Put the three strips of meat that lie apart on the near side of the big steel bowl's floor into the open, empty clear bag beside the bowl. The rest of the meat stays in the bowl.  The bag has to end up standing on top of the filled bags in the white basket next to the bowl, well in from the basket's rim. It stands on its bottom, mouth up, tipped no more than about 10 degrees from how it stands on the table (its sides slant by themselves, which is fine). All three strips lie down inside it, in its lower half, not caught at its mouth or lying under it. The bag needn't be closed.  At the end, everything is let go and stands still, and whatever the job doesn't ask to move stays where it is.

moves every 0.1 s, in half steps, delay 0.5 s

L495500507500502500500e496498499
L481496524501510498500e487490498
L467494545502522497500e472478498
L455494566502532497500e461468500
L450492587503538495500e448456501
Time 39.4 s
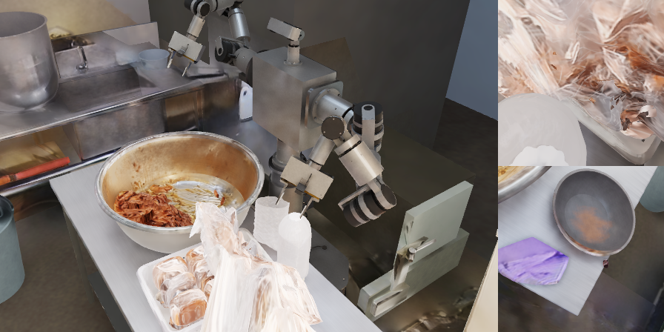C534 R418719761455584470414468540078e486655837 L533743548455584470413467536077e598719533

L452492603502542489500e438442506
L457494613502546487500e432428511
L466496617501546484500e433418520
L477498615501542481500e434408530
L489500609499536480500e438400538
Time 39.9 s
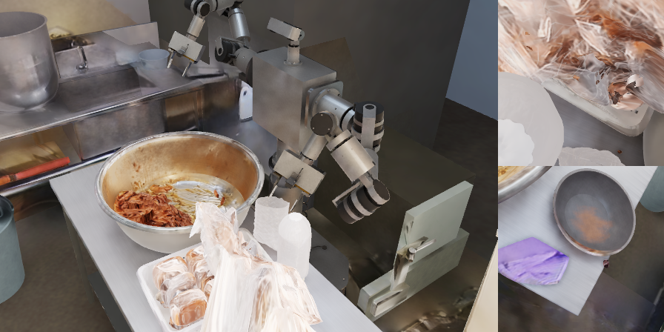C534 R418719761455585470414468540078e486655837 L526743559454586479420470552077e591713533

L497504600497530479500e445396549
L502508586496522478500e453394558
L501508569495514479500e462396566
L497508554495506482500e473402568
L493508539495498487500e482412572
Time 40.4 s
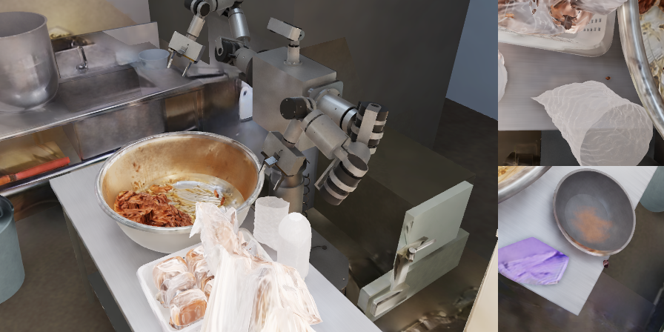C534 R418719761455585470414468539078e486655837 L517743589463593497443481580077e574693538

L485506526494492491500e488422571
L480504515495490494500e494432569
L477502509497488498500e500444560
L477498501496488502500e502458550
L479496498498490503500e501470537
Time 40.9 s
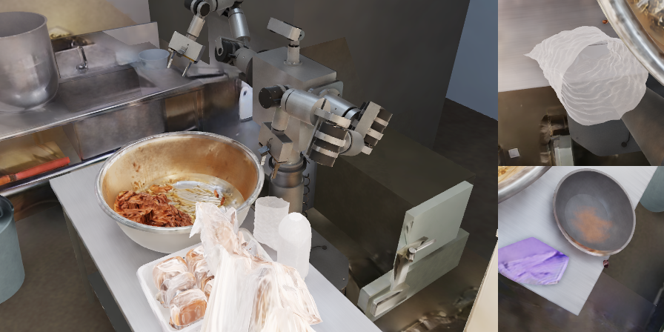C534 R418719761455585470414468539078e486655837 L518747607482598496453495588077e563667554

L486498500499494502500e501482523
L491498503e500494510
L495496504
L498496503
L498498503
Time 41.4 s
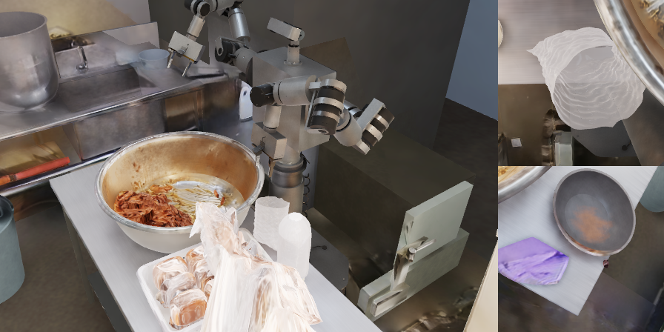C534 R418719761455585470414468539078e486655837 L514748609487599490446502584077e561652570

L495498504
L496498502
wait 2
R507508483501496498470
R514516466502490494470
R527530436503482488489
R536542411505476486500
R543550398507472483500
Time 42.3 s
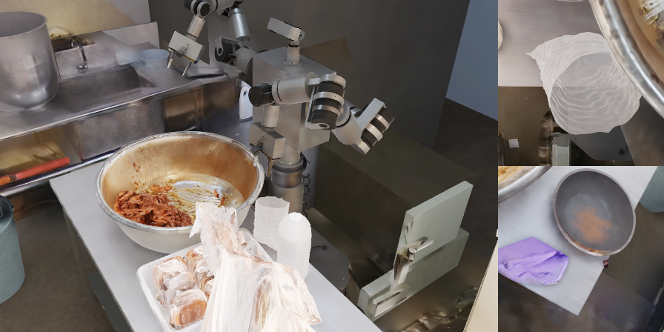C534 R418719761455585470414468539078e486655836 L513748609487599489444502583077e561650572

R546552393508470481500
R547554392508470481500
R547556392506470480500
R546560393506470480500
R548562395507470483500
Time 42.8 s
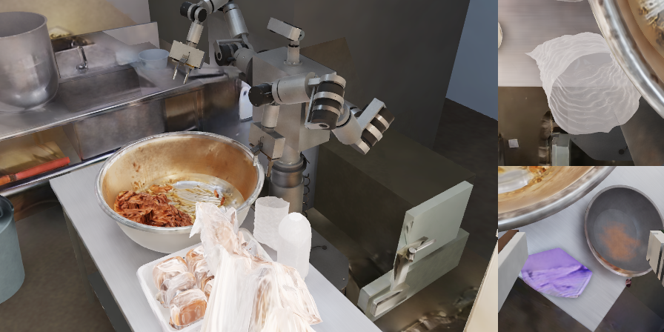C534 R424725745467588467406475525049e476646826 L513748609487599489444502583077e561650572

R550568398507472483500
R549574403507472483500
R546584411507474483500
R546592418507474483500
R546602429506476485500
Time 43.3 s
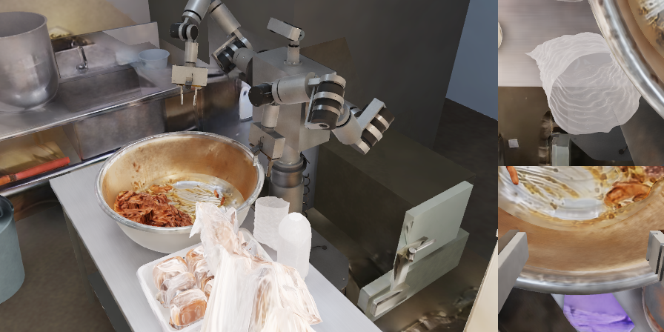C534 R437740716493594466401491495048e452637796 L513748609487599489444502583077e561650572

R545608438505480486500
R539616457504484491500
R539622468503486492500
R533626486502490494500
R527628499502494497500
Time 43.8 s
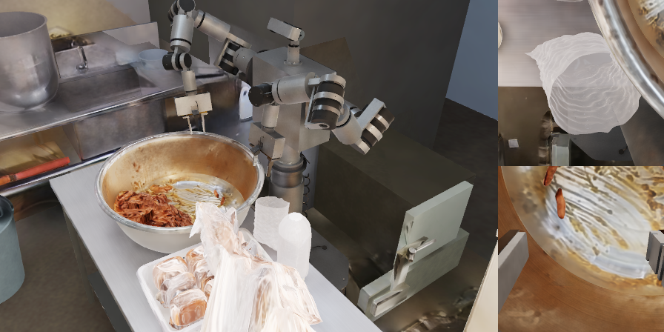C534 R449761692514595472405506470048e433649762 L513748609487599489444502583077e561650572

R523622509
R520614516
R514584515
R510556510
R503526502
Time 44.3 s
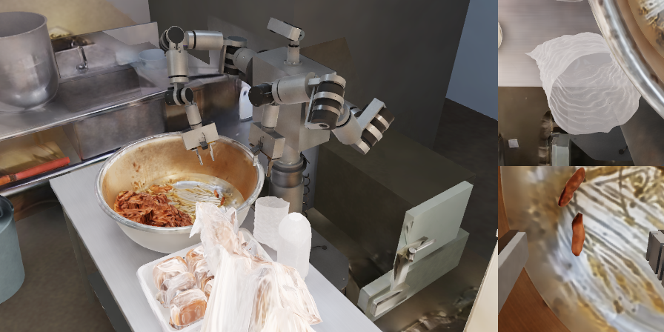C534 R458792683524594477410513459048e424673741 L513748609487599489444502583077e561650572

R502506501
hold
hold
R502518504504502501483
R504536508509504501483
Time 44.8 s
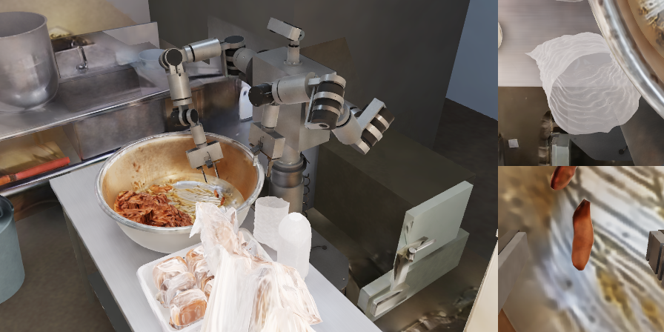C534 R461814685525594478410514459048e422691733 L513748609487599489444502583077e561650572

R509558516514506505495
R510574521519506508500
R510562514514504505500
R507544507506502502500
R502522504
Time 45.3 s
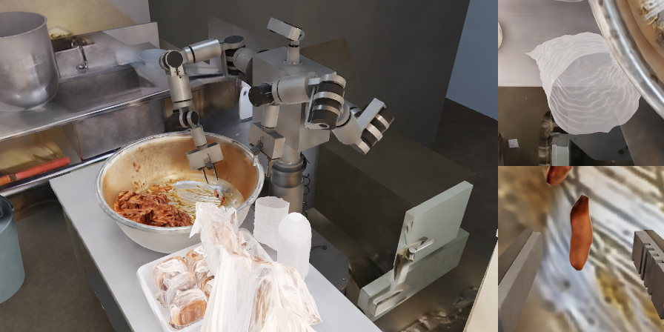C534 R461817686524595479410514460035e423693732 L513748609487599489444502583077e561650572

R502506501
hold
hold
hold
hold
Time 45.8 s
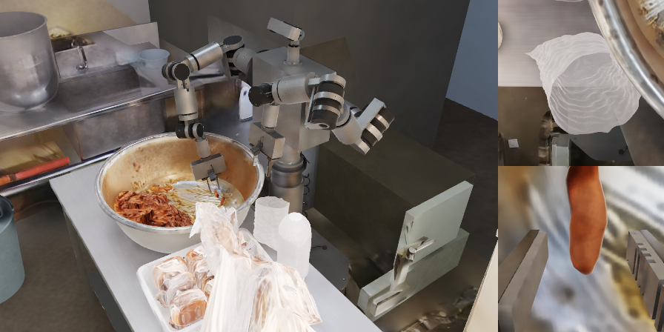C534 R463831689520597489408515465032e429702723 L513748609487599489444502583077e561650572

R501508498500500500492
R501516498500498500492
R502512501500498500473
R502506501500500500475
R500502500500500500493
R500500500500500500493
R498482496500500500493 L497502505503502502461
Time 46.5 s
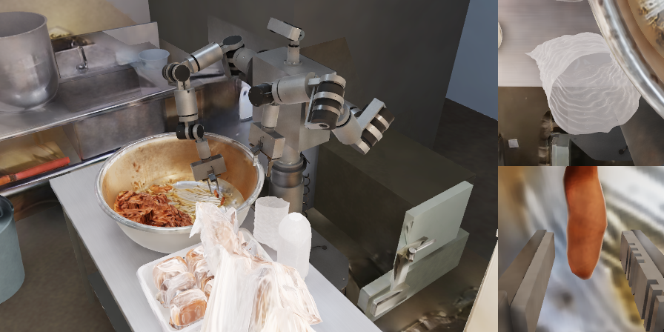C534 R463833689520597488408515465026e429703723 L513748609487599489444502583077e561650572

R495464494 L492504509507502505461
R494432481496494502493 L483508518512504508481
R498406472493486503493 L479510524517506511500
R509398451484462509493 L473514532521508515500
R522400435477444513493 L467516538525510517500
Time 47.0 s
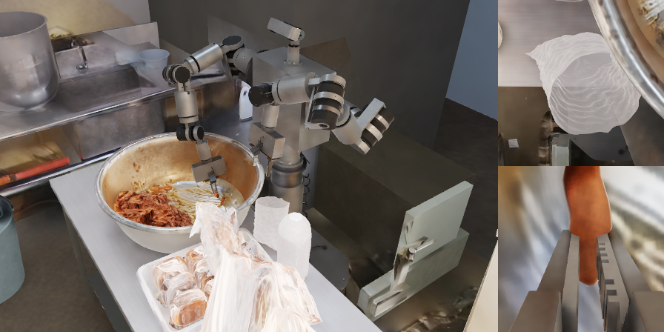C534 R463834689520597489408515464007e430703723 L512748610486599490444501583068e561651572

R534402426471434514493 L462518545530512520500
R536406423471430514493 L460522548533512523500e497568440
R536408423470430516493 L457522548536512522500e495580441
R537406421470430516493 L458522551536514522500
R537406421471430514493 L462520545531512519500
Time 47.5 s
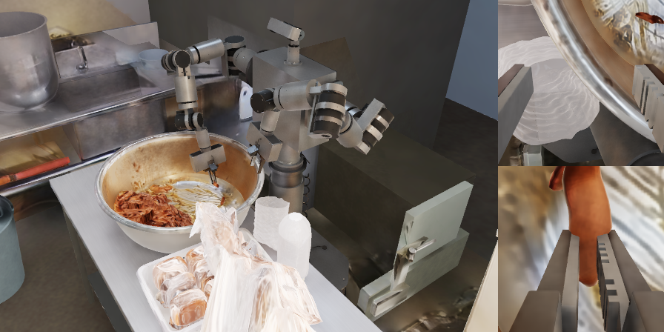C534 R464813681518597484416507446007e431688724 L506751616476597505450483585040e562656565

R537408424471430514493 L466518540528510516500
R536414430472436512493 L472516534523508516500
R532420435475440512493 L478514529520506514500
R525444452482456509493 L485508519514504507500
R519464469488472504493 L489506512509504504500
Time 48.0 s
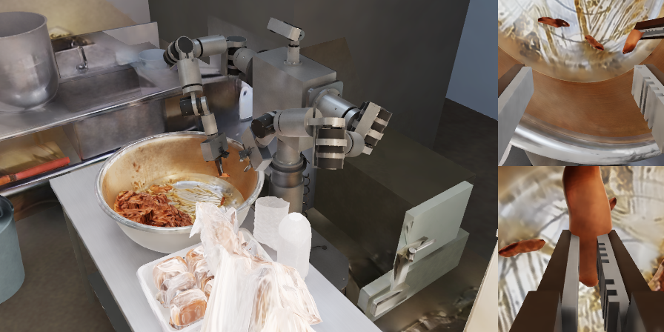C534 R474788660521593470469477408007e434676724 L495756629460584537467449579040e561673552

R507482486494488501493 L494504508
R501496496
hold
hold
hold
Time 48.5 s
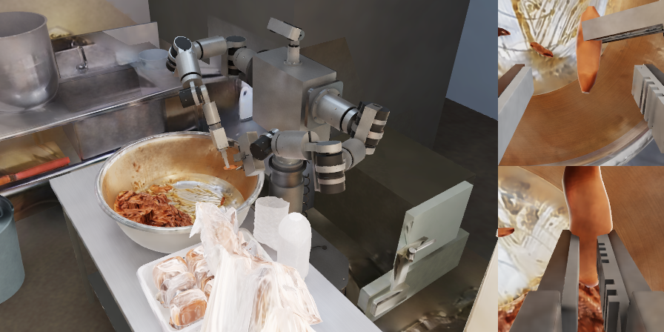C534 R482768644529588462522455413007e433677725 L489759637454571554479432571040e560688546

L502510511
L503522524
L499532533500500500492
L494538537500500500492
L490532532
L488526525
L493516514500502500467e485512511
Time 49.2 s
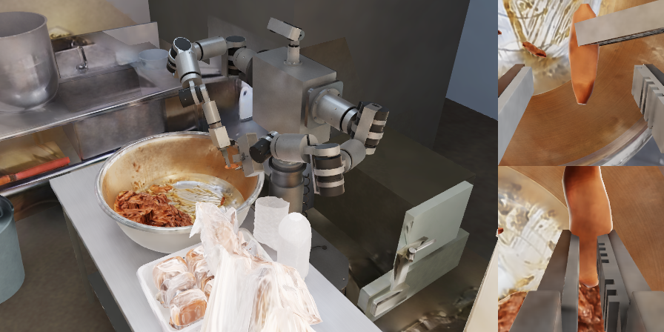C534 R483766642530587462524454415007e433677724 L489761639454569556479431569040e558690547

L499506504500502500467e497512501
L500502500500500500487
L500500500500500500494
L499500502500500500494
L500500500500500500494
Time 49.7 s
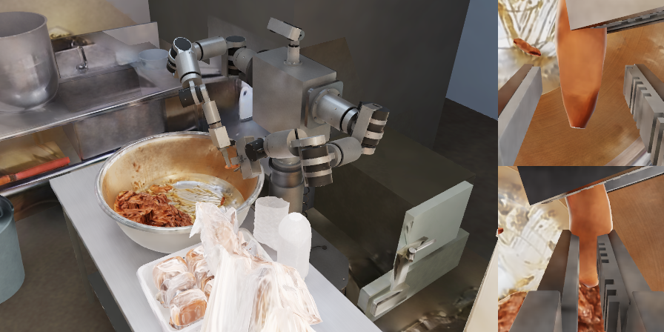C534 R483766642530587462524454415007e433677724 L487769647454569555480431569023e549688555

R500498500500500500531
R501496503500500500531
R494482508500500500515
R488468514
R479472527503520495500 L517502490491508496494
R472482541508540488500e499442540 L535504480481516492494
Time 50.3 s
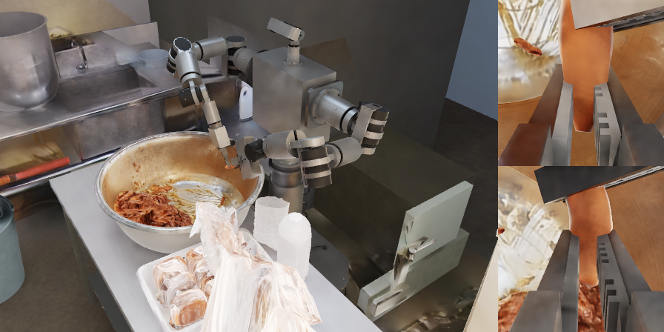C534 R482766643530588462525454414014e433677725 L487769647455570556480431570007e549689555

R473520540508558484500e510450528 L566508463468530483494
R479554534511570481500 L592512447454542478494
R484566535514570480500 L606510437446546476494
R483562532512572479500 L611510433442550475494
R485564533512572479500 L606510437445550474494
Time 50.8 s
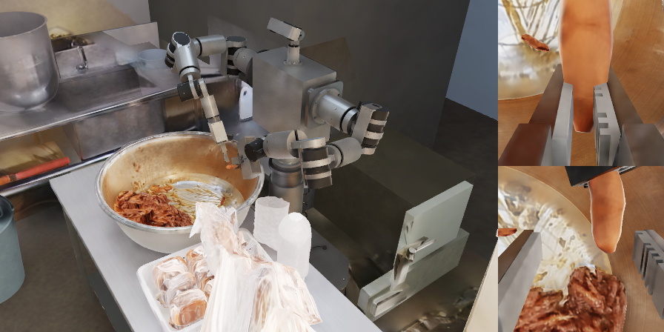C534 R480762648529588461514456411037e432672728 L489769646458573554482435574007e550689555

R485564533514570480500 L599510440448548477494
R484566535514570480500 L572506455461534483494
R484566535512572479500 L547504469473522489494
R484566535512572479500 L522502486489512495494
R485568536515572479500 L505500496e497508498
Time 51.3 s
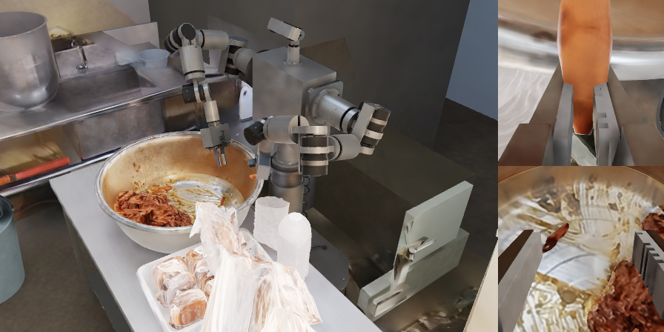C534 R475776657518588456447471420037e438664729 L515772630493597524509476597007e549679558

R490582536515570479500
R494596537514568480500
R504602529509546487500
R511602520505524493500
R513576513502510497500
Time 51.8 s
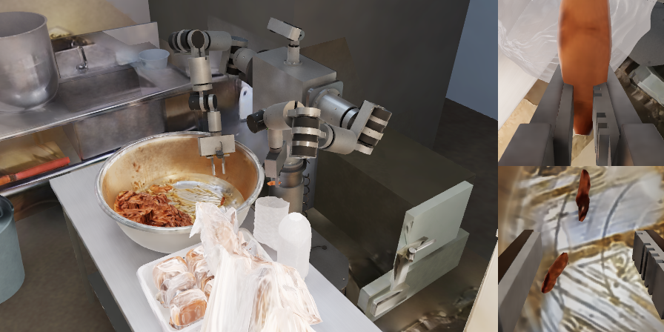C534 R470793666506591459404493471037e447669720 L529774621507600499531499595006e545672568

R512550508
R506524502e490528500
R503506502e489512505
hold
hold
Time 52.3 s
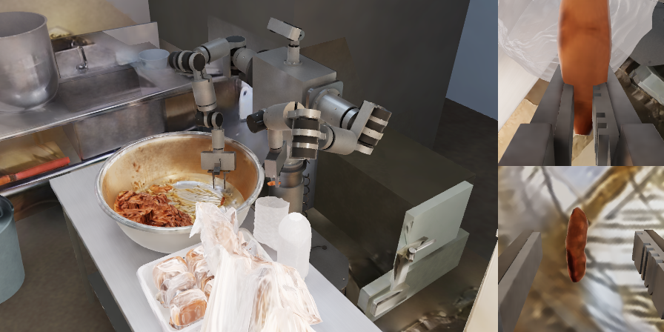C534 R470818674501594466401507514037e447687712 L529774621507600499531499595006e545673568

hold
R502506501501502498495 L500518500
R502510504501502498495 L500536500
R505516506504502498500 L499560497
R505520506507502497500 L499576497
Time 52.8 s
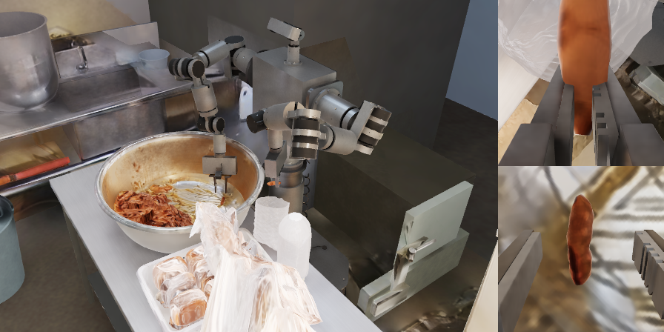C534 R471823674501594465401506514037e446693711 L529774621507600499531499595006e545674568

R509526508508502498500 L502576497500500500495
R509528511508502498500 L504570498
R509526508507502497500e499524497 L509560497499500502495
R505524506e494524501 L514552497
R502518504503504499500 L509560497501500503495
R502512501 L506572499e485556504
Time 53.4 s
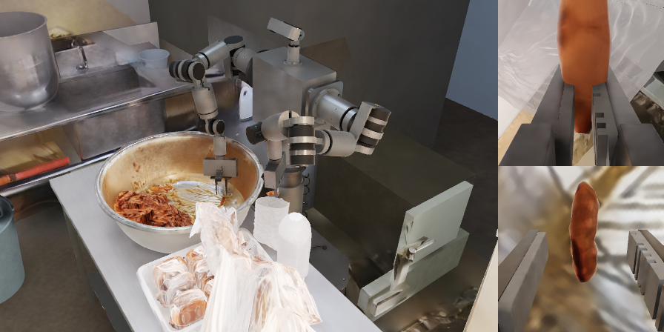C534 R471826675502595469402508517032e446696711 L528787620507600499531499595006e541681569

R501506498e489512505 L504572498e488560504
Re484510509 L503570495501502503495
L505560489
L507552483
L512544479
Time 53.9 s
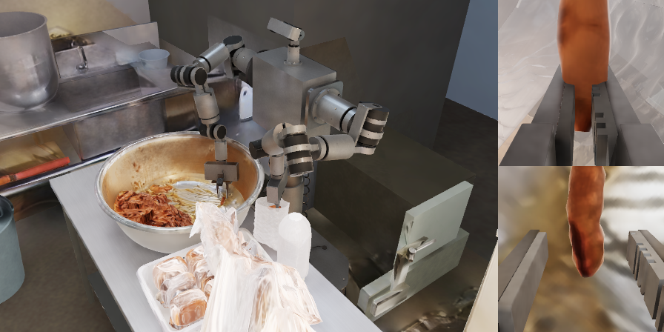C534 R473832677502596473402508519032e448701709 L530804619505600498530500595006e537690570

L516538480
L523526484
L528516490
Re488506507 L518506495
Re488506507 L504502498
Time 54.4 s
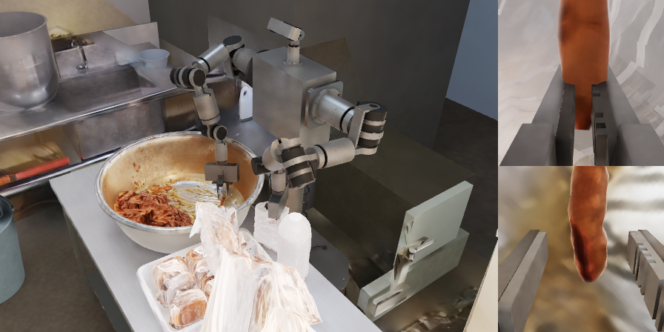C534 R473833677502596473402508519032e446702710 L532820616504600498531500595006e535702571

hold
hold
hold
hold
hold
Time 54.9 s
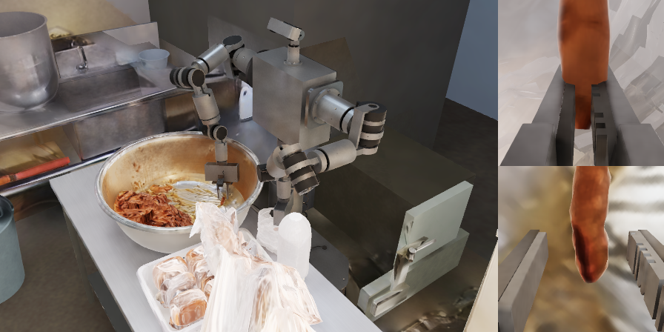C534 R473833677502596473402508519032e446703710 L536825613504600498531500595005e536706569

hold
hold
R501506503500498500492 L477498513500500500516
R501512503500498500492 L451498525500500500516
R502510501500498500472 L469480520501500498506
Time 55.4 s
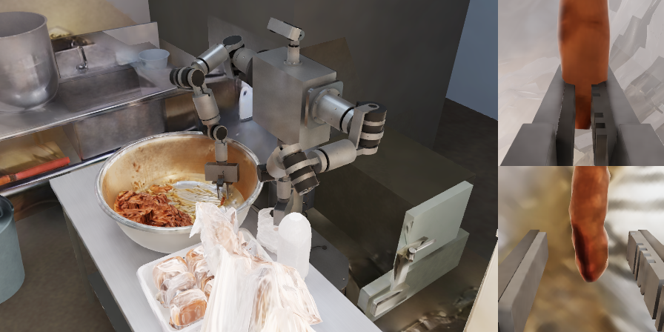C534 R473833677502596473402508519032e445703711 L536825613504600499531500595006e536706569

R502504501500498500474 L495460511
R500502500500500500493 L503428507499500497500
R500500500500500500493 L503404509499500494500
R497480498500500500493 L502386508499498487500
R493460495e487468508 L503374507500498483500
